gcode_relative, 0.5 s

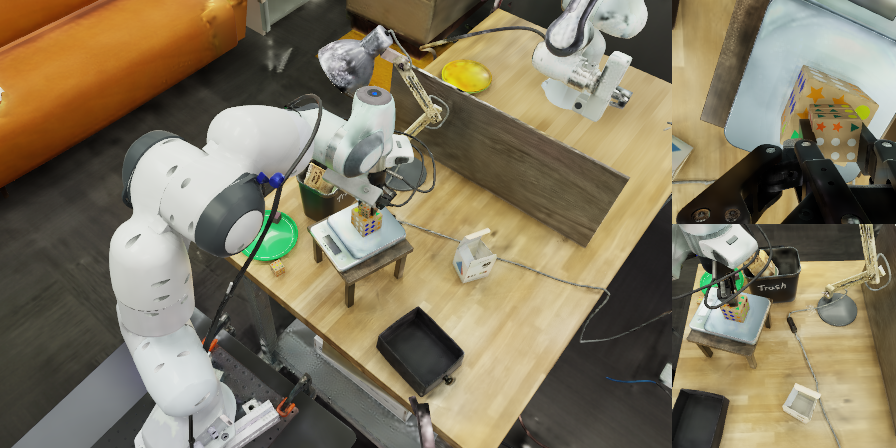R 564 -23 246, 0 -1 -100, -3 100 -1, 29. Camera -133 -480 1295, 47 37 -80, 62 -78 0

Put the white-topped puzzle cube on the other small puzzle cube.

G91 G1 X-6.4 Y5.0 Z35.4 A0.0 B-0.2 C-3.9 S0.0
